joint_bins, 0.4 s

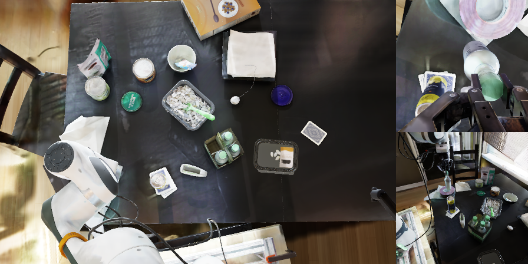R joints 3 -4 28 -135 2 131 102, 419 258 281, -2 0 -100, 95 32 -1, 26. Camera 283 -24 1352, 18 -4 -98, -20 -98 0

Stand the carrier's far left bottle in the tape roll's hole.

139 150 132 140 113 134 152 0
